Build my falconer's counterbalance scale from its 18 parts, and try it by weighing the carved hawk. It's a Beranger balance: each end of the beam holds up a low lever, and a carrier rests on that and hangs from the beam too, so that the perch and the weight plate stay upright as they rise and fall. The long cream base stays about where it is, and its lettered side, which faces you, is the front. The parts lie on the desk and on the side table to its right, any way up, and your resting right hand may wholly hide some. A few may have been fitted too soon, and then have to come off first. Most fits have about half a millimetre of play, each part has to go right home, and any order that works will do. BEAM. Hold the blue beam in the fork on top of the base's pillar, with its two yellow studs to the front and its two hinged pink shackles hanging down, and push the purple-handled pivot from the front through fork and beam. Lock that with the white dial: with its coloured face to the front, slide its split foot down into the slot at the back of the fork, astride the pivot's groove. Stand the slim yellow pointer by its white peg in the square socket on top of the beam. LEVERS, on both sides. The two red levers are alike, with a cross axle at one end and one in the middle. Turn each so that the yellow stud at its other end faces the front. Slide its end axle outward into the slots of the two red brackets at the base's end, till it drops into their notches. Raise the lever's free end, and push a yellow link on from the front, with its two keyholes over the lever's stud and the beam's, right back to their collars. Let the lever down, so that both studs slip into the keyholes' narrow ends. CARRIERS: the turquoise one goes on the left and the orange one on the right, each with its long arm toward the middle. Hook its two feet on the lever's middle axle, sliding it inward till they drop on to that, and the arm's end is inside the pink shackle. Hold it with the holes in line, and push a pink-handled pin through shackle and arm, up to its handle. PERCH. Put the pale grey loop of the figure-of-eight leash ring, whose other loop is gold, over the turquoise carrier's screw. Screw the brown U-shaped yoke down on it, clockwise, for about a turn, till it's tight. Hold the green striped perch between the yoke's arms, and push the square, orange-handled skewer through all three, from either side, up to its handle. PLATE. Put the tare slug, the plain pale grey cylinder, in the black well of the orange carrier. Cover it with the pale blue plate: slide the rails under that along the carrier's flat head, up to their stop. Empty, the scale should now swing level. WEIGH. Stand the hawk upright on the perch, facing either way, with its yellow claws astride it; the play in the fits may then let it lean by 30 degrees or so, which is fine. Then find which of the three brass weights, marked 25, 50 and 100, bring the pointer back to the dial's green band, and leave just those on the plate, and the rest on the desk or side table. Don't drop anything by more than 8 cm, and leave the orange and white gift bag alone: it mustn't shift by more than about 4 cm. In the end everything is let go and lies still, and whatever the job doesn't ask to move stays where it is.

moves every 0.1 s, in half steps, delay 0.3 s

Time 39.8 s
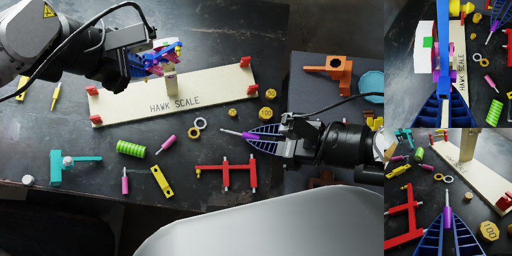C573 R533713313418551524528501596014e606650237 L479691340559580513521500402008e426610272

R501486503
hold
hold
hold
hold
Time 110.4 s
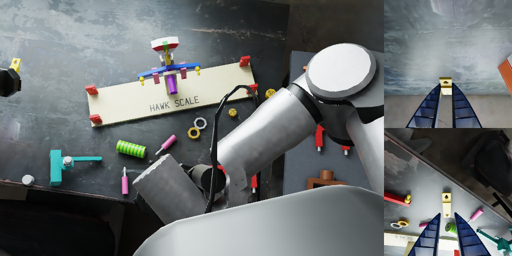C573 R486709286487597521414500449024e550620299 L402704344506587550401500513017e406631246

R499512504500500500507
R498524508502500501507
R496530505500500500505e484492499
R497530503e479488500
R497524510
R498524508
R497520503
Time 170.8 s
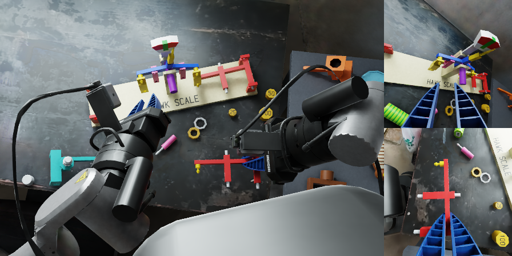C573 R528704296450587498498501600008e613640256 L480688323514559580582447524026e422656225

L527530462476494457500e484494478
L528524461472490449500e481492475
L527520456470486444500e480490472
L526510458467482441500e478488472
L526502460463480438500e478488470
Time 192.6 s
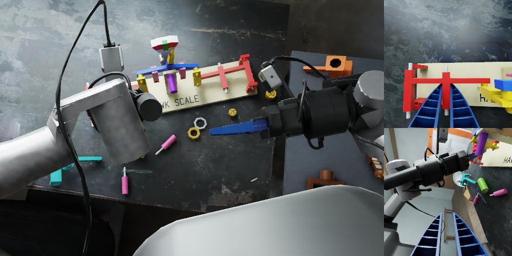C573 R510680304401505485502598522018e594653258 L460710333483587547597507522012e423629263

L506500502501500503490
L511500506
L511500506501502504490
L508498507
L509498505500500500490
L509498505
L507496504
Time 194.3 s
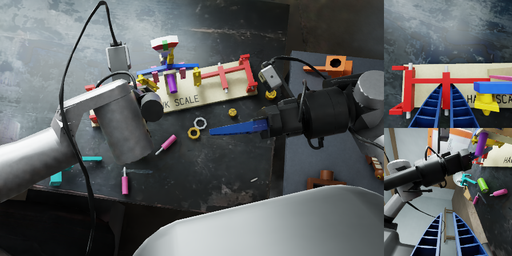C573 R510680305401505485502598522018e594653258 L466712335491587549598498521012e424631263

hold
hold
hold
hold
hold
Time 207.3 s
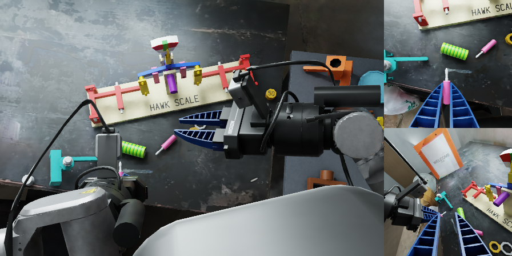C573 R494673305405529514526545586026e598655241 L465704287497591542600500507011e406637238

R499502491537506491500
R499504489536504493500
R505510491537504491500
R508512490537506491500
R512514489537506491500e534474473
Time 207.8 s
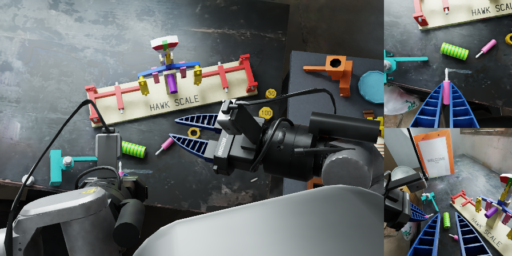C573 R493673304409530529533510594026e598655232 L465704287497591542600500507011e406637238

R514516490534506492500e546468488
R519522487535502488500
R521526488535504488500
R523528488537504489500
R519526487533502490500
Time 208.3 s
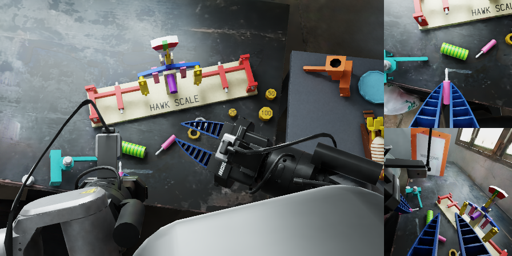C573 R496675304413524544538474589026e603650225 L465704287497591542600500507011e406637238

R512520489520500492500
R510514495518502495500
R511512497521502494500
R510518495517502493500
R509510499514502496500
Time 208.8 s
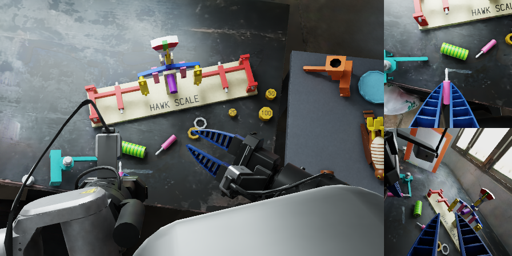C573 R501680303417517553538448577026e612644228 L465704287497591542600500507011e406637238

R508512496516502495500
R507510498521504494500e485510476
R509512499521504494500e481512473
R510510501516504497500
R506506502507502498500
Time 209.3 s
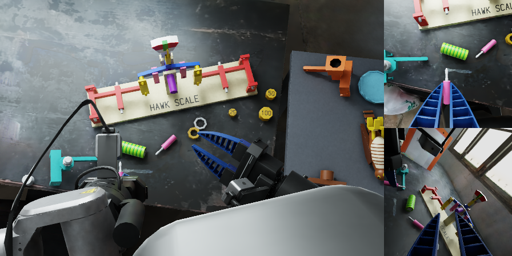C573 R503682302418513556536435567026e612644227 L465704287497591542600500507011e406637238

hold
hold
hold
L510502501498498493490e499502497
L536508505493490477490e502508492
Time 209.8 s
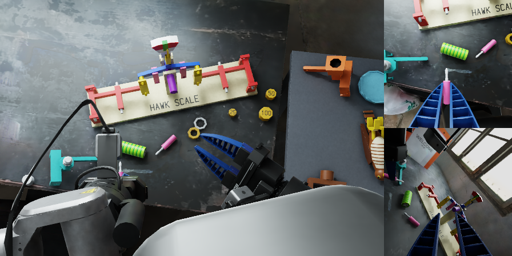C573 R505683302420508559535427559026e609645224 L465704287497591542600500507011e406637238

L567510513487478456490e508518488
L594500526484468438490e514528483
L605480545482460425490e518532478
L602456562482454419490e518534476
L581436581485450417490e519532475
L554426587489450425490e516528476
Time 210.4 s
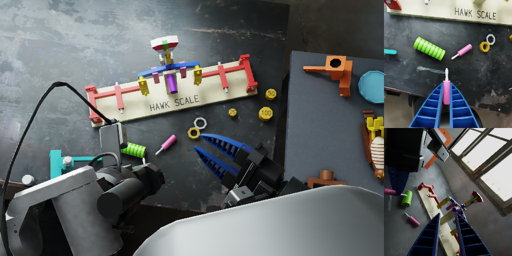C573 R504683302420508559535427559026e609645224 L477705290518592536594473521011e407640236

L523434577492458441490e511520478
L507456549495474463490e507514485
L500484521497490484490e504506493
L501498504
hold
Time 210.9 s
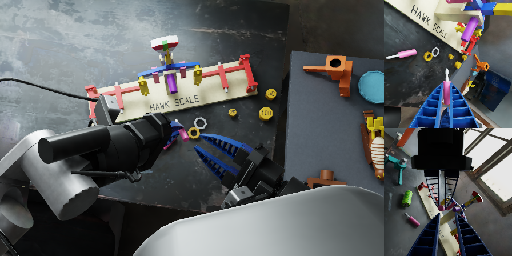C573 R504683302420508559535427559026e609645224 L496688309560568543540428557011e411647231

hold
hold
R491502508
R481504515501498503500
R477502520
R477502518501498503500
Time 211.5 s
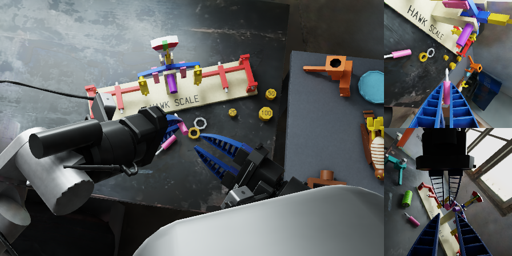C573 R504683302420509559535427559026e609645224 L496687311562565544535427559011e411647230

R484500512
R487502508e482512496
R487502508e482514492
R492500512
R496500507
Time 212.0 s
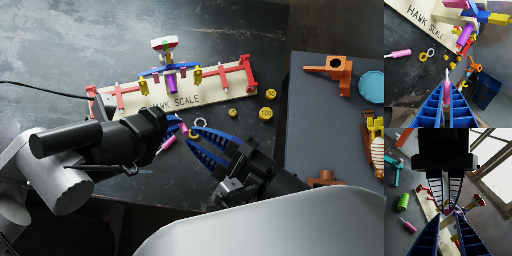C573 R500684305419507558535427559026e606649227 L496687311562565544535427559011e412647230

R495500509
R492500510
R493500508
R496500505
R496500505
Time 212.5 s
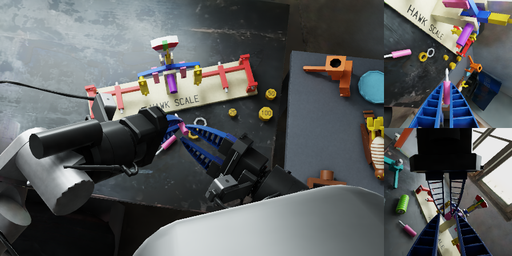C573 R497684307419507558536427559026e603651227 L496687311562565544535427559011e412647230

R497500503
Re493504496
R499500502502500501474
R503500503500500500474
R501500503500500500487
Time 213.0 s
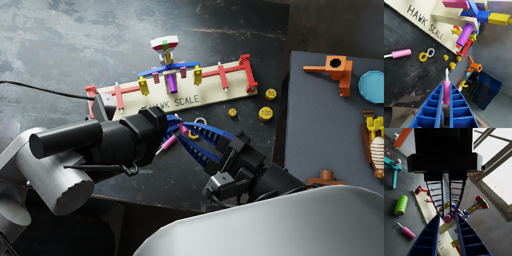C573 R496684308419507558536427559026e602652227 L496687311562565544535427559011e412647230

R499500502500500500489
R499502502500500500490
R500500500500500500490
hold
hold
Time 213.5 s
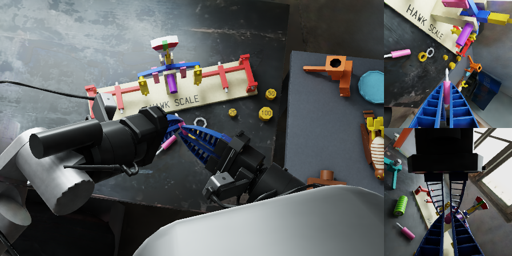C573 R496684308419507558536427559011e602652227 L496687311562565544535427559011e412647230

hold
hold
L500500500500500500514
L500500500500500500512
L500500500500500500510
hold
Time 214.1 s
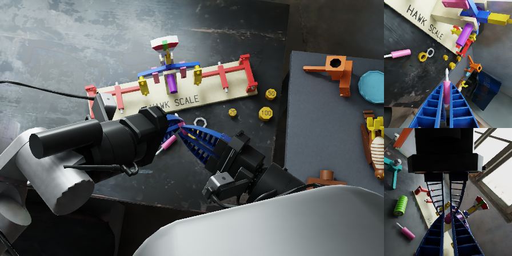C573 R496684308419507558535427559011e602652227 L496687311562565544535427559012e412647230

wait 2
L495494496
L490488492
L483482488
L478478484
L474474483
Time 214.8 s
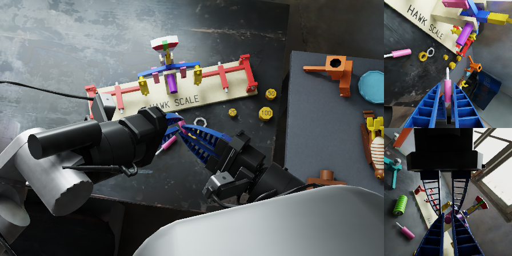C573 R496684308419507558536427558011e602652227 L495687310562565544535427559022e411647229

L472472483
L482482490
L495494496
hold
hold
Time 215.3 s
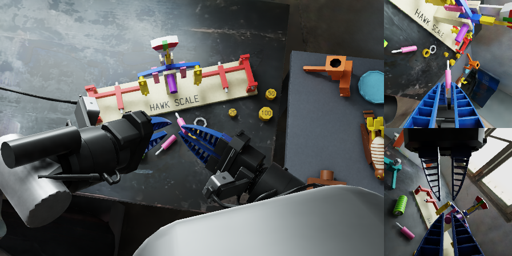C573 R496684308419507558536427558011e602652227 L490681307562565544535427559022e406643226

hold
hold
L489500501515494505540
L477500499530488510540
L475502492534490511540
L473500491535492509528
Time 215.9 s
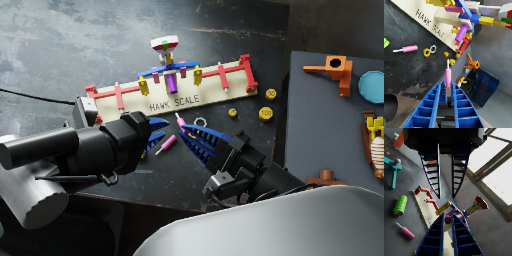C573 R496684308419507558536427558011e602652227 L490680306562565544535427559022e405643225

L471498491535494509516
L470500490532496510506
L481500494521498507500
L481500494519500506500
L476494496527502507500
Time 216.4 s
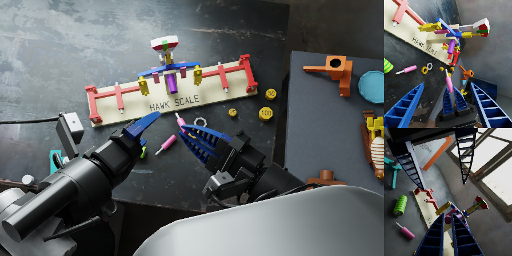C573 R496684308419507558536427558011e602652227 L482679306551551569539415534081e406646206

L475502494521502507500
L475504494521502507500
L472496495527504509500
L475504494520504509500
L474502496520506509500
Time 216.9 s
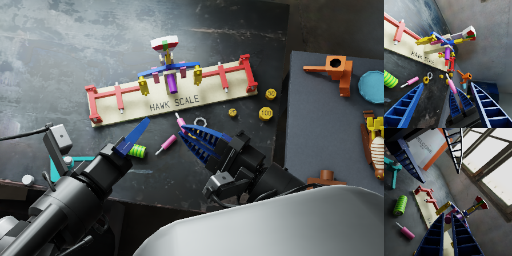C573 R496684308419507558536427558011e602652227 L477678305549539578545412516081e406644196

L472498495524508510500
L475504494520508509500
L477504493520510509500
L473502493523512512500
L474500496520510511500
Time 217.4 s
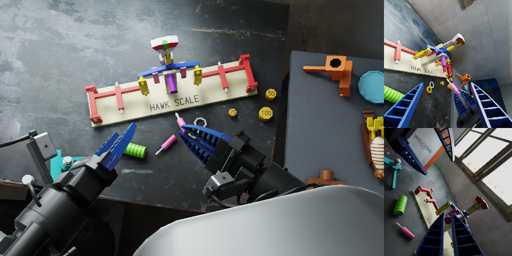C573 R496684308419507558536427558011e602652227 L471677304551525582551414494081e404639192

L476500496520512511500
L474500496521514513500
L474504496519512512500
L476502496519514512500
L474502496518518514500
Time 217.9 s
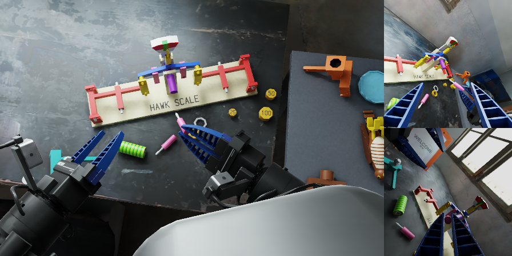C573 R496684308419507558536427558011e602652227 L465677302558514580557422473081e400634194

L473502498517516514500
L476502496517516514500
L475502494517518514500
L475502498515516513500
L475504498514516515500
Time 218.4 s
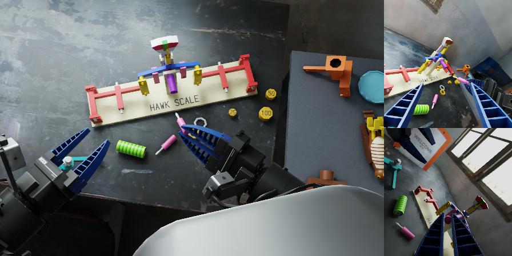C573 R496684308419507558536427558011e602652227 L458677301567508574560435453081e396631199

L474504496513520517500
L476504496512516516500
L477504499512516516500
L477506494513520519500
L477506499510516516500
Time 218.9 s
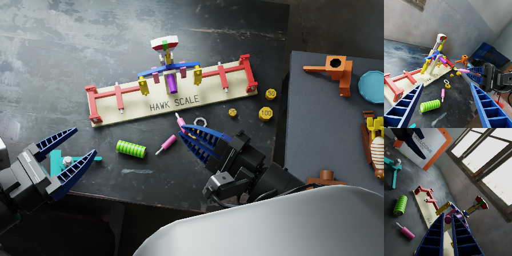C573 R496684308419507558536427558011e602652227 L453678300576509564558448437081e395629205

L477506499509518518500
L476508496510522522500
L479504500507516517500
L480506498506516519500
L477512494507520523500
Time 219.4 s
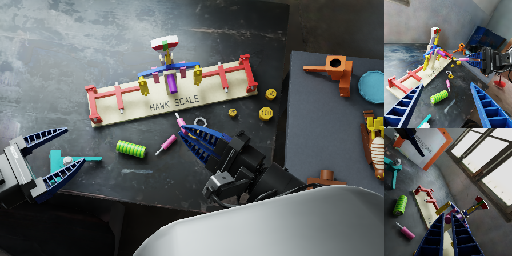C573 R496684308419507558536427558011e602652227 L447680298584516551553465423081e393626212

L479506500506514519500
L481508500504516520500
L478514495504520527500
L483506501505514518500
L484508499502514520500
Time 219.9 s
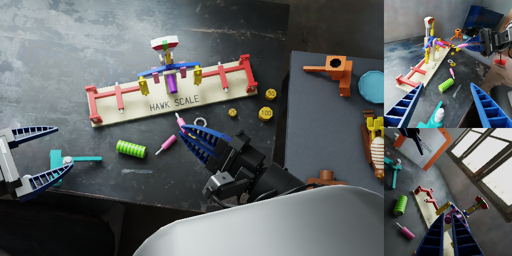C573 R496684308419507558536427558011e602652227 L442682297587529540546478414081e392623218

L480516496501520528500
L485506501502512520500
L485508499502512520500
L483518494499516529500
L480516498499518535500
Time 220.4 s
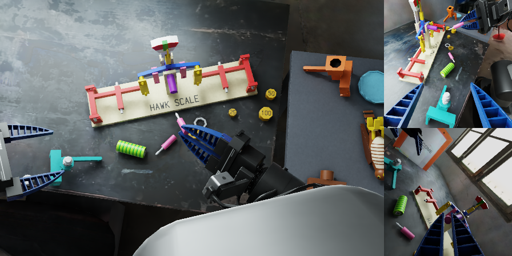C573 R496684308419507558536427558011e602652227 L437686296584546528537488408081e391618223

L482516498501518536500
L490510499500512521500
L494510500500510519500
L488516498498510527500
L494510500500510521500
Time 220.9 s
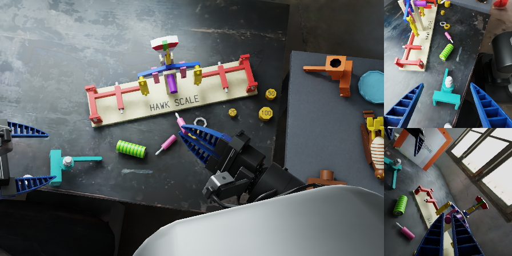C573 R496684308419507558536427558011e602652227 L433690295573567517526496404081e390612226

L494508500500508521500
L492514498496508524500
L494512500498508525500
L496512501499506523500
L496510499498506520500
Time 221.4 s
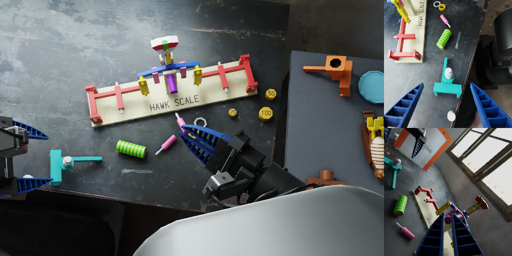C573 R496684308419507558536427558011e602652227 L431694295561579511521498402081e390608228

L496510501498506518500
L497508501499506516500
L502504501499504510500
L502504501499504510500
L500508500498504512500
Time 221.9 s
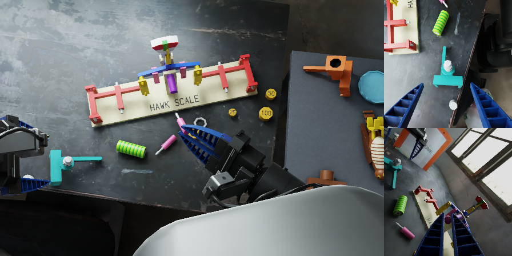C573 R496684308419507558536427558011e602652227 L428697294543590506516500401081e391604231

L503508499498504512500
L501508498498504514500
L501508498498504514500
L502506501499502510500
L502506501499502510500
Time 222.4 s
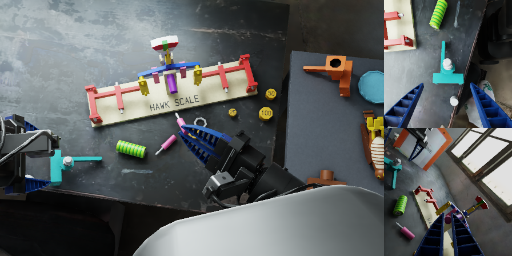C573 R496684308419507558536427558011e602652227 L428699294534594505514500401081e391604234

L501508498498502514500
L503508499497504516500
L503508499498504514500
L502508501499504515500
L503504499499502510500
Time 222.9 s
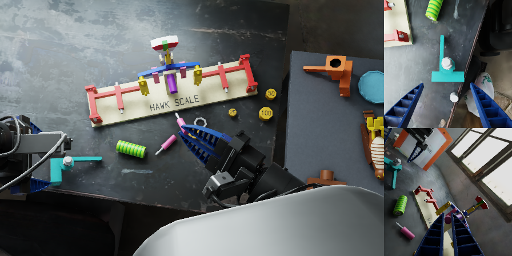C573 R496684308419507558536427558011e602652227 L427701294522598502513500401081e393603237

L504500499
hold
hold
hold
L502512501
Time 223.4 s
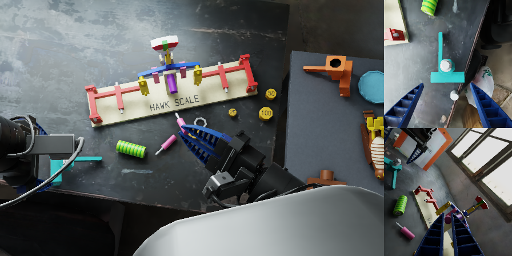C573 R496684308419507558536427558011e602652227 L428702294514599501511500401081e394604240

L502524501
L503530499
L503530497
L505528497
L503526499
L503520499
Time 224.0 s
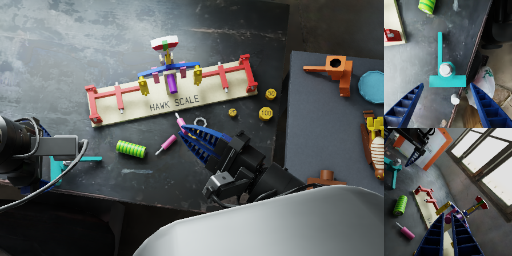C573 R496684308419507558536427558011e602652227 L428707294514599501511500401081e395606241

L503516499
L503512499
L501510498
L500506500
hold
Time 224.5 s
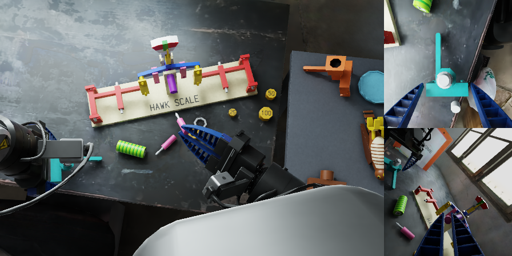C573 R496684308419507558536427558011e602652227 L429711294514599501511500401082e396609242

L498502499500498500460
L499502497500498500460
L501502498500500500460
L499502497500500500460
L499502497500500500460
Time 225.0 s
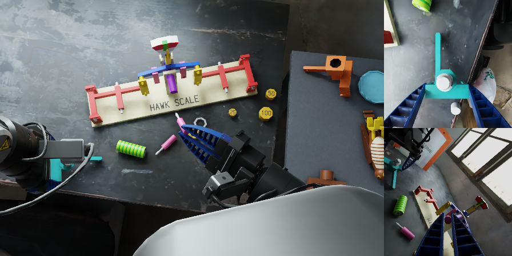C573 R496684308419507558536427558011e602652227 L429712294514599501511500401070e396609242

L499502497500500500460
L499492497
L499482497
L500458500
L501440504
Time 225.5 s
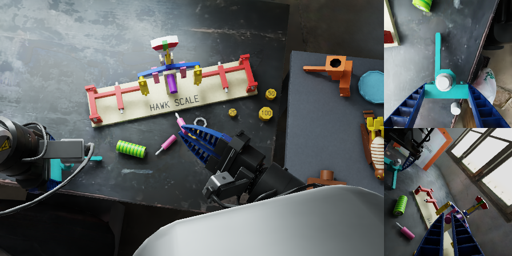C573 R496684308419507558536427558011e602652227 L429712294514599502512500401068e396609242

L499432508
L498434506
L500460506
L500484506
hold
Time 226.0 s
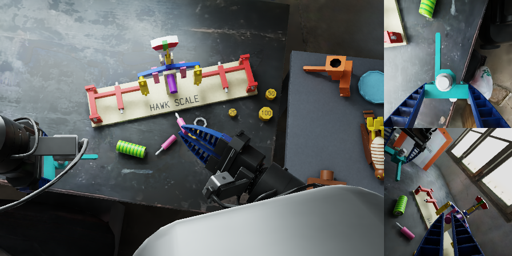C573 R496684308419507558536427558011e602652227 L429701293514599501511499401068e394603240

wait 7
L502498507e501502503
L505494529503498499490e508508515
L514490561504498493490e515516530
L523484585508498490490e524524542
L532478601508494488490e532530550
